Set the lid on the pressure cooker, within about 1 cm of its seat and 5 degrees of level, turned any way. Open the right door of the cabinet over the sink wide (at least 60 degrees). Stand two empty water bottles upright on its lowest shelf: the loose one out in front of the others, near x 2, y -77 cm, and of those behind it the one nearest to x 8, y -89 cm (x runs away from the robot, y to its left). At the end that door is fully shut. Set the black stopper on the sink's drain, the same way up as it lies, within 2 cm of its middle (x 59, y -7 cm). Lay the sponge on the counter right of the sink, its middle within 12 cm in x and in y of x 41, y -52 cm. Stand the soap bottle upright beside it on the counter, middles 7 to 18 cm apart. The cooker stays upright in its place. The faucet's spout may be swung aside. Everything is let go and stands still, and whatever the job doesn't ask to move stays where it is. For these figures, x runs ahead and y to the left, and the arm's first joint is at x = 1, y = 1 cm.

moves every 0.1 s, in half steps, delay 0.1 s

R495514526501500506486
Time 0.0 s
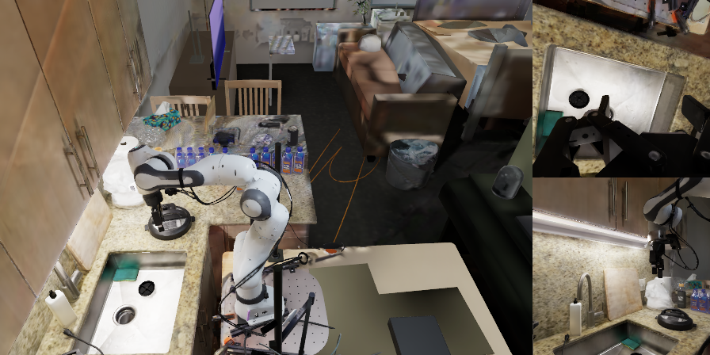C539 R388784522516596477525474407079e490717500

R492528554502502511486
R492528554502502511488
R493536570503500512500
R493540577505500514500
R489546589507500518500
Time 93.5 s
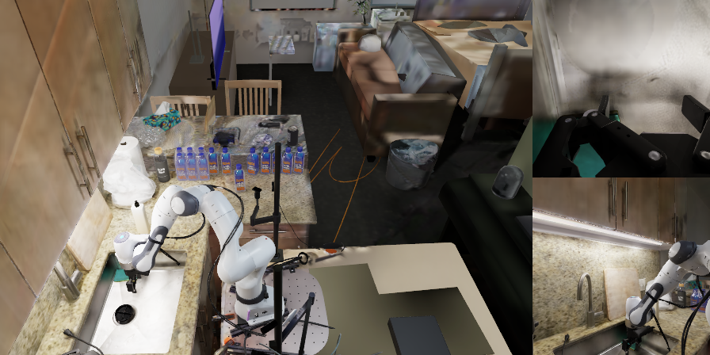C539 R332906537499600498499498400080e420763542

R487508510502496497500
R488508509504496495500
R488510509504496495500
R490510507504496495500
R491510506502496494500
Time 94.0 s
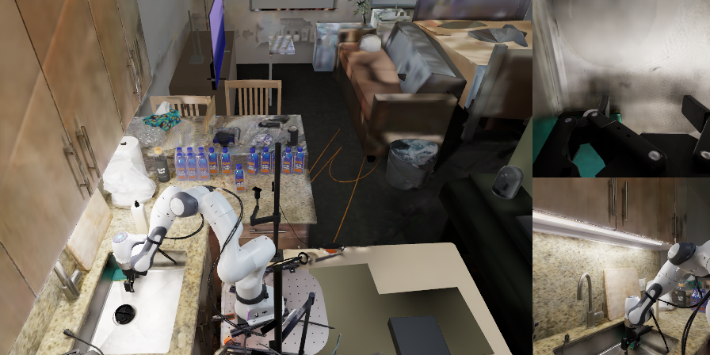C539 R329906538498600498499498400080e419765541

R491510506502496494500
R491510506502496494500
R491510498502500494500
R490508493501506496500
R490508487501512496500
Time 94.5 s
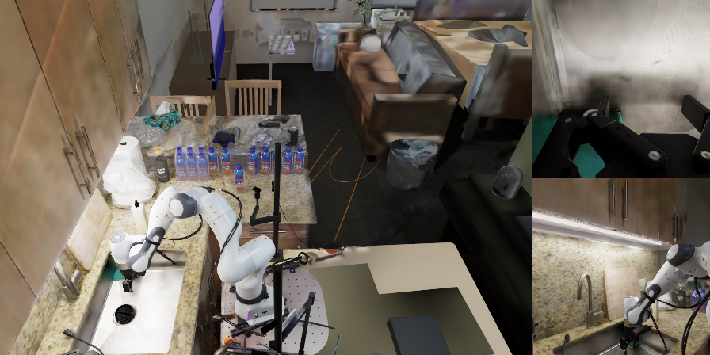C539 R327906538499600499498499400080e418766541

R489506484501514496500
R491506486502512497500
R491504486502512497500
R489502484502514497500
R488502483502516497500
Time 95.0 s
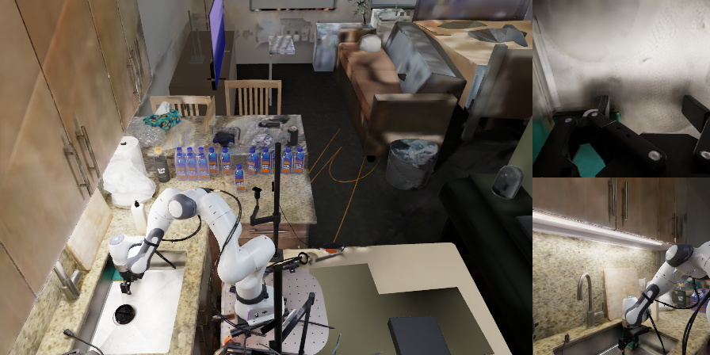C539 R327907535499600498490498401080e417766540

R488502483502518497500
R488502483504518498500
R486500485504518498500
R486500485504518498500
R485498486504518498500
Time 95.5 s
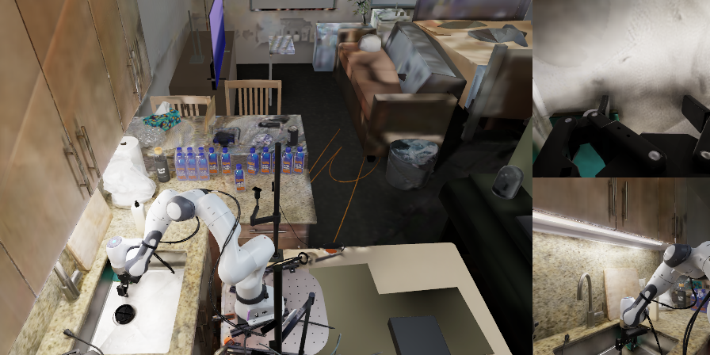C539 R325907531500600498479498402080e415766538

R487498488504518498500
R486498489504518498500
R486498489504518498500
R486498489504518498500
R484498491504518498500e481494466
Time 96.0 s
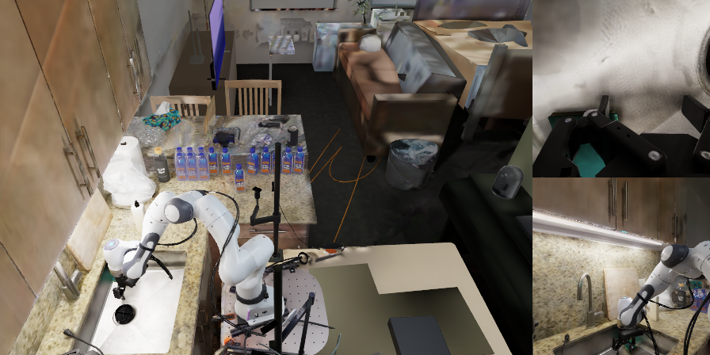C539 R323907528500600498467498405080e413767535

R484498491504518498500e481494466
R484498491504518498500
R500500500500500500500
R500500500500500500500
R502500504
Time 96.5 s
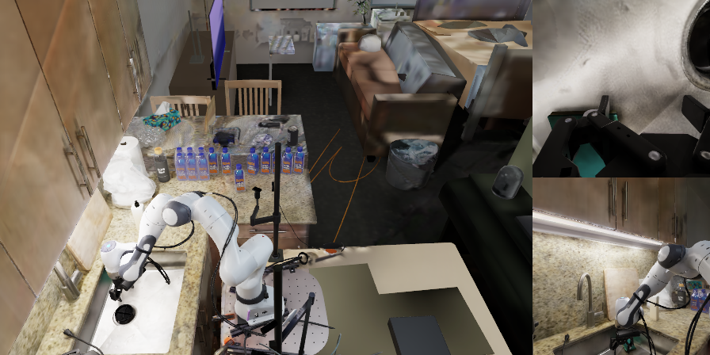C539 R322907525501600497459498409080e411767533

R502500507
R496498499505500504500
R488496493508500506500
R482496487511502508500
R477496480512502511500
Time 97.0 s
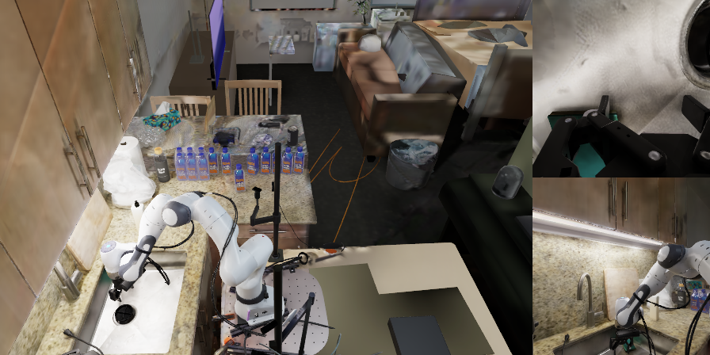C539 R321907525500600498457498410080e411767532

R473496480510500513500
R473496482510500513500
R500500500500500500500
R500500500500500500500
R508502503
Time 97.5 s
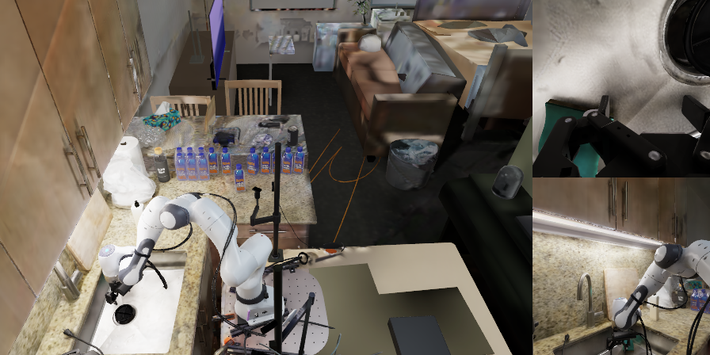C539 R318907521496600499455498411080e409766529

R508500503
R512474501503504500500
R516448499505510504500
R513430522508516509500
R518418546514518511500
R524424568516518509500
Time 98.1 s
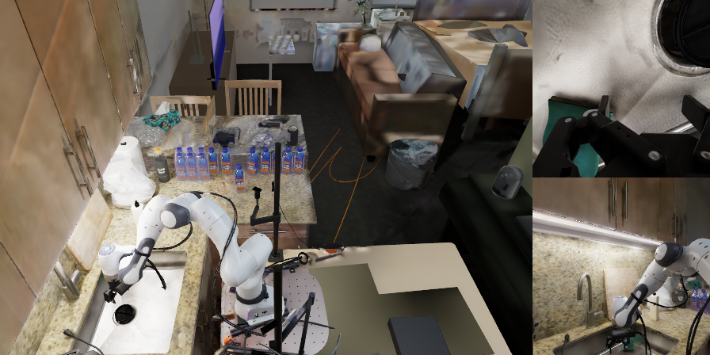C539 R316903521493600500451496413080e410764529

R527440578516516509500
R527456570514512505500
R528470553510508503500
R523478542509506502500
R521480536508504503500
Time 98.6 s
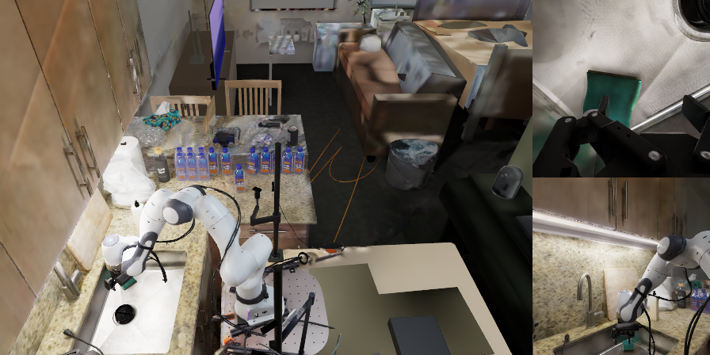C539 R316895532488599507443498418080e414757528

R519480532508504503500
R520480530509502502500e511472486
R521480528509502502500e510472483
R521480526509502502500
R519478524507504500500
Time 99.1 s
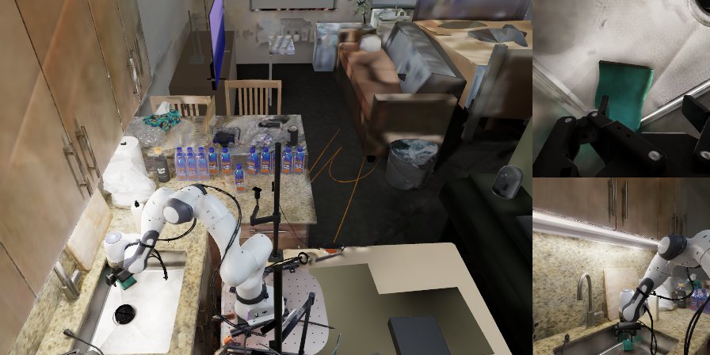C539 R316894537485599509440498420080e415756528

R518480519507504500500
R518482513506502499500
R518484509506500499500
R519486504507500498500
R520488503507500498500
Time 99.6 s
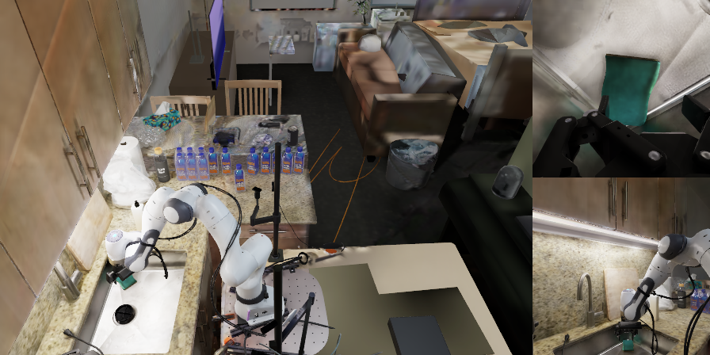C539 R316893540484598510439498421080e415755528

R520488503507500498500
R520486503
R518486503
R512488504
R508494503
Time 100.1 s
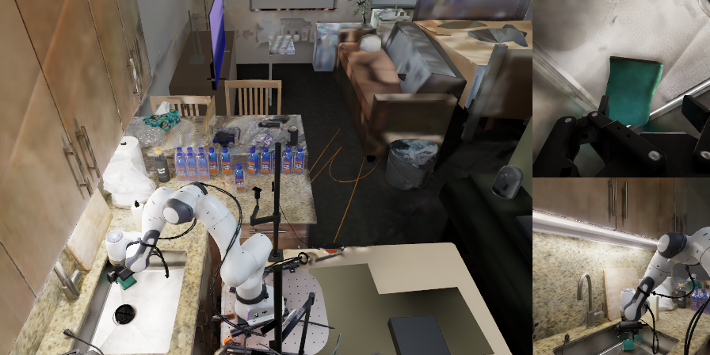C539 R318892540485598512439500421080e415753526

hold
R500504500
R497506500
R496506499
R496504499
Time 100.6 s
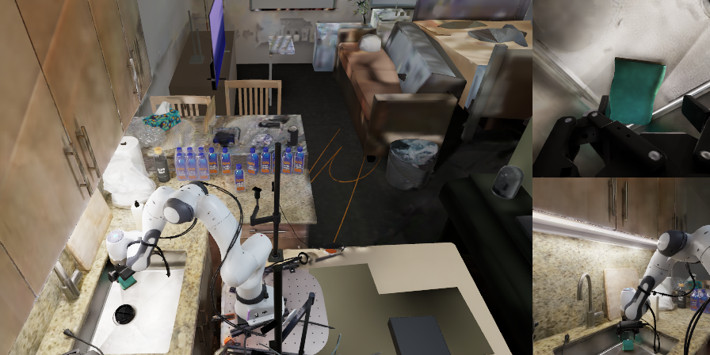C539 R319891540485598513439501421080e416752526

R496504499
R496504499
R496504499
R496504499
R496504499
R496504499
R496504499
R494504501
R494502501
R494500501
R496500502
hold
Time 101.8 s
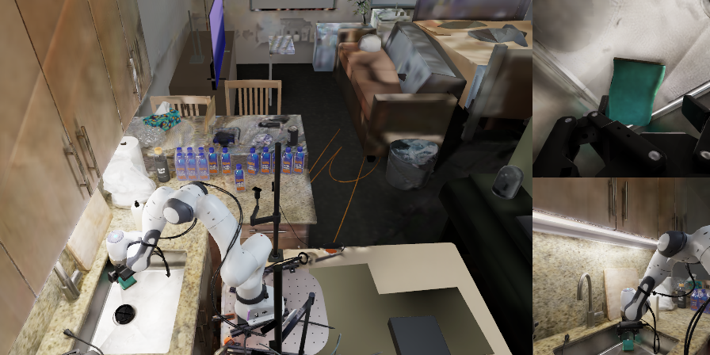C539 R319891540485598513439501421080e416752526

hold
hold
hold
R498518506500510500500
R496538512499518502500
R496536512499518502500
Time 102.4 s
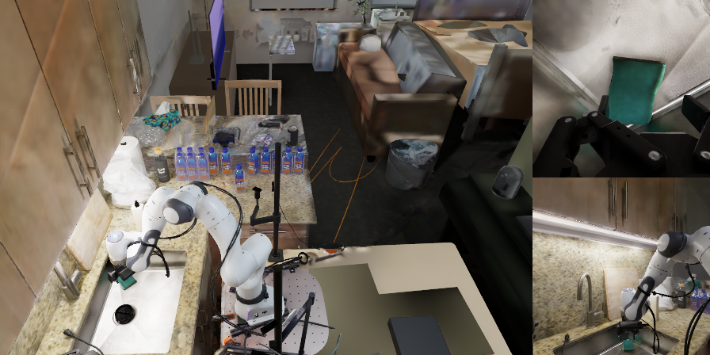C539 R318892541485598513437501422080e415753526

R494544515500518500500
R492544517502516501500
R491534516502512501500
R490532513502508501500
R492528511
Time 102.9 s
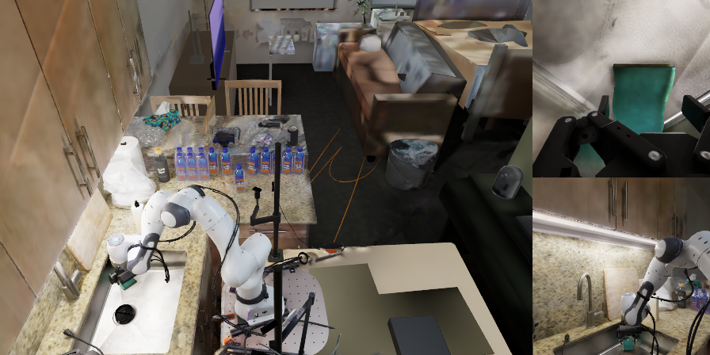C539 R318899542487598513430500428080e412758526

R492524511
R493516510
R494516508
R494516508
R494518508
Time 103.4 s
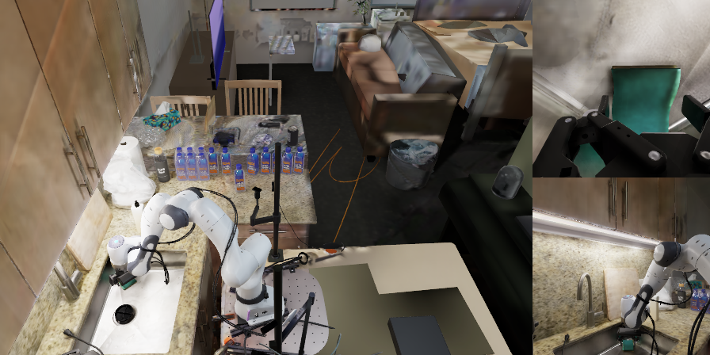C539 R317903543487598513429500429080e411762527

R496520509
R497514508
R497510508
R498504506
R498500506
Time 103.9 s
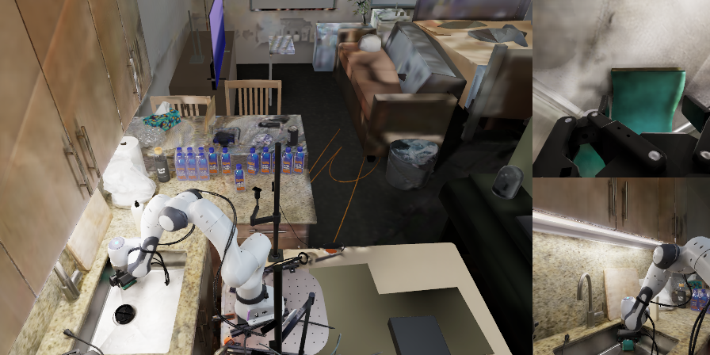C539 R317906544487598513429500429080e409764527

R499498504
R499500504
R499500504
hold
hold
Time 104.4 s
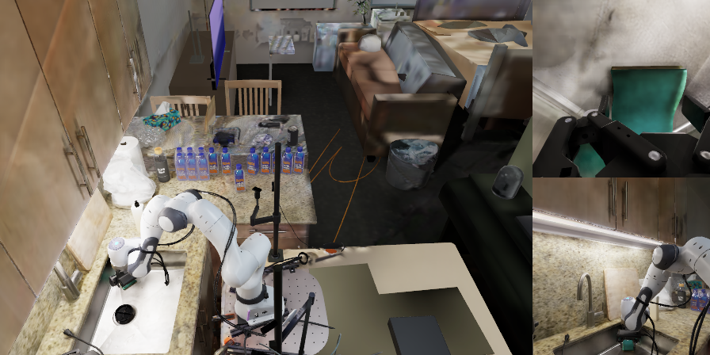C539 R316906544486598514429500430080e409764527

hold
R502498501500500500460
R503498500500500500460
R503498500500500500460
R503498500500500500460
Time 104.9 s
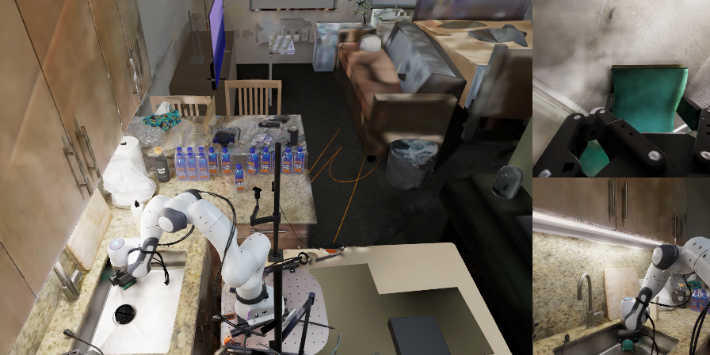C539 R316906544486598514429500430065e409764526

R506500499500500500460
R506500499500500500460
R504500498500500500460
R504500498
R504500498
R504500498
R504500498
R504500498
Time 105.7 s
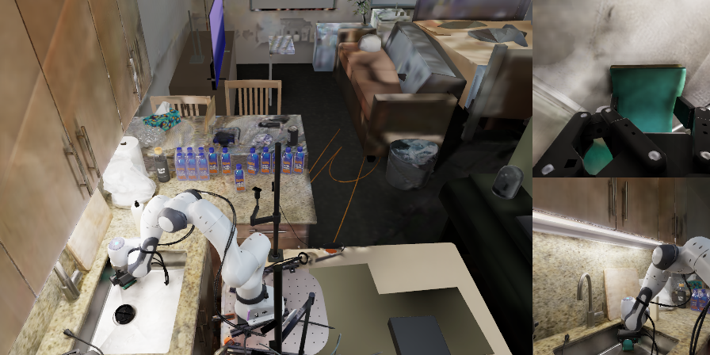C539 R316906545486598514429500430060e409764526

R504500498
R504500498
R504500498
R504500498
R504500498
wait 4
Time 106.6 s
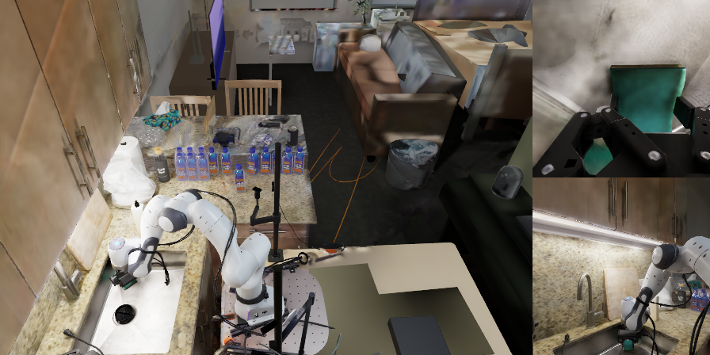C539 R317906544486598514429500430060e409763526

hold
R516476489
R530452477
R551414466500502500490
R566380459500504500490
R580356463502508501490
R592346464500510500490
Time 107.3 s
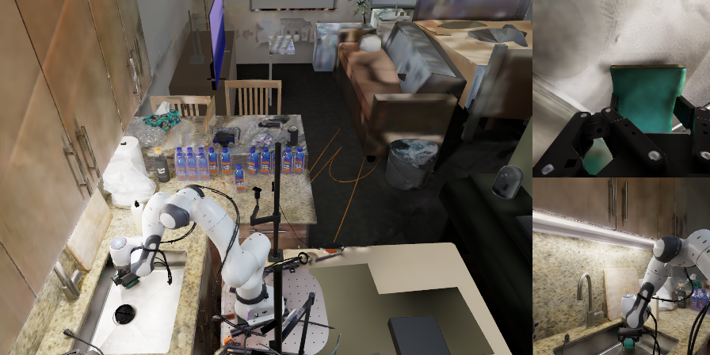C539 R323898540487598515428500430060e413755524

R575382476500510500490
R582384481498512499490
R586384482497512498490
R594374488497514498490
R601362498500514497490e627398427
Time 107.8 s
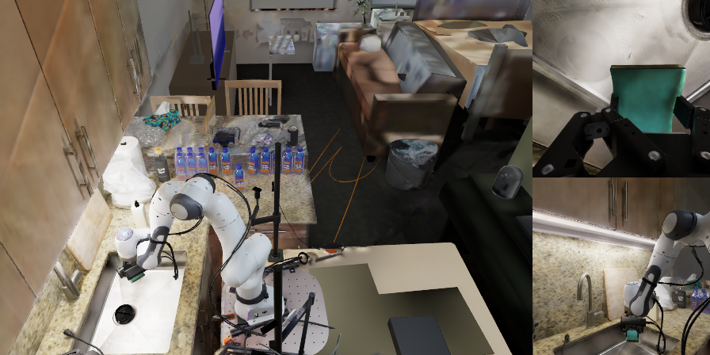C539 R335878536486598515423499436060e428736517

R606364529501514496490
R606370555502514497490
R588400573501510498490
R569428584501508498490
R551450586500506497490
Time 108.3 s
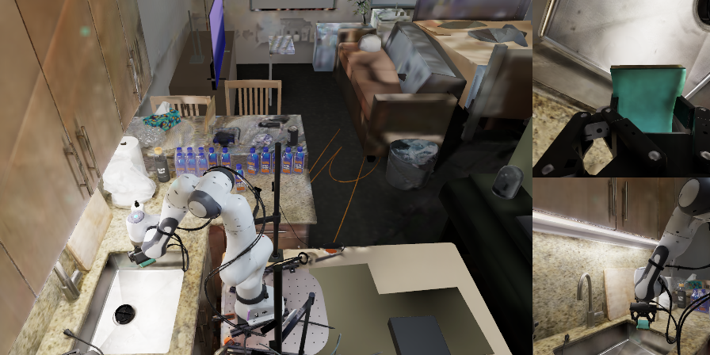C539 R352858543488598517416499446060e446722507

R528470559
R518480563497500498490
R512484571497500498490
R511486586497502498490
R503486572
